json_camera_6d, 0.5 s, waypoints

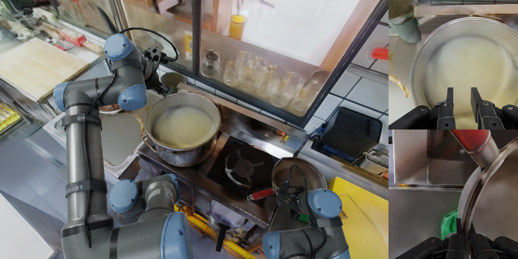R 403 301 860, 14 33 93, 41 -88 25, 5. L -128 -148 842, 24 22 95, 85 42 -31, 22. Camera 1006, 0 -59 -81
{"right": {"position": [0.403, 0.301, 0.860], "rotation": [-0.900, -0.353, 0.256, 0.414, -0.875, 0.250], "gripper": 0.005}, "left": {"position": [-0.128, -0.148, 0.842], "rotation": [0.464, -0.882, 0.086, 0.853, 0.418, -0.312], "gripper": 0.022}}

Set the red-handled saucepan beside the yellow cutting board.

{"right": {"position": [0.572, 0.387, 0.800], "rotation": [-0.852, -0.423, 0.308, 0.497, -0.838, 0.225], "gripper": 0.000}, "left": {"position": [-0.128, -0.148, 0.842], "rotation": [0.463, -0.882, 0.086, 0.853, 0.418, -0.312], "gripper": 0.022}}
